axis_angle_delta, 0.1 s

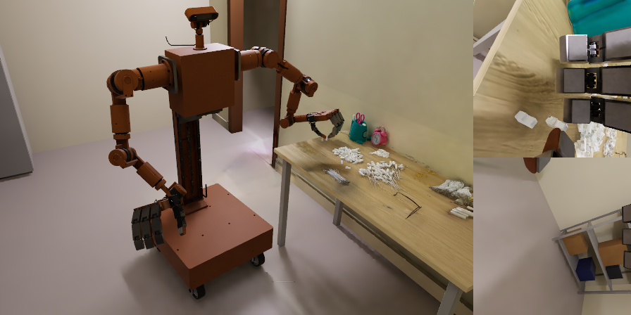R 505 -447 17, 58 15 -80, -16 98 6, 114, tips -129 -30 147, -226 -162 111, -205 -196 107, -176 -221 95. L 268 729 40, 28 -9 -96, 49 87 6, 13, tips -135 68 120, -117 89 117, -85 107 115, -63 131 104. Base. Camera 1588 -908 987, -72 51 -47, 58 81 0

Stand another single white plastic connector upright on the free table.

right rotation: -0.35 0.35 0.87 0.1; thumb: 0.0 0.0 0.0; index: 0.1 0.0 0.1; middle: 0.0 0.0 0.0; ring: 0.0 0.0 0.0
left position: -0.1 0.2 -0.1; rotation: 0.93 0.26 0.27 0.3; gripper: 1.2; thumb: 0.0 0.0 0.0; index: 0.0 0.0 0.1; middle: 0.0 0.0 0.0; ring: 0.1 -0.1 0.0
base: 0.0 0.0 0.0
